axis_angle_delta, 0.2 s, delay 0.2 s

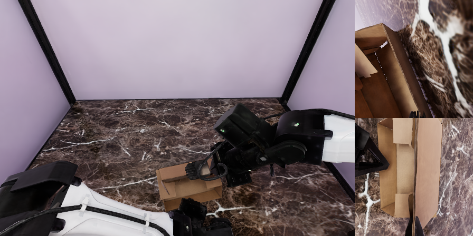R 196 -91 148, 31 40 -86, 89 20 42, 1. L 163 -32 35, 84 -10 -54, -49 27 -82, 0. Camera -87 1 580, 76 0 -65, 0 -100 -1

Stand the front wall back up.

right position: 0.2 -1.1 -0.3; rotation: -0.67 -0.20 -0.72 2.7; gripper: 0.0
left position: -0.2 -0.2 1.7; rotation: -0.58 -0.80 -0.14 3.0
